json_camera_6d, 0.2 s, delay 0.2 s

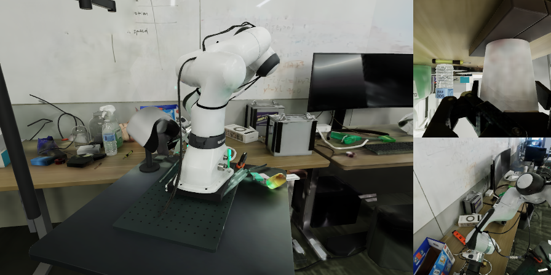R -254 55 1210, -87 48 -11, 28 29 -92, 80. Camera 525, 0 -94 -33
{"arm": {"position": [-0.254, 0.055, 1.210], "rotation": [0.406, 0.829, 0.384, 0.276, 0.290, -0.916], "gripper": 0.080}}

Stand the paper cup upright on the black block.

{"arm": {"position": [-0.259, 0.060, 1.216], "rotation": [0.386, 0.828, 0.407, 0.286, 0.313, -0.906], "gripper": 0.088}}
